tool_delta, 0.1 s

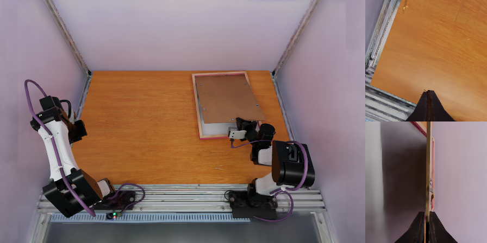R 274 860 511, -37 28 89, -1 -95 30, 3. L -418 766 373, -11 97 23, 90 0 43, 0. Camera 967, 1 86 51, 100 -1 0

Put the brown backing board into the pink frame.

R499503500500499499497 L500500500500500500500
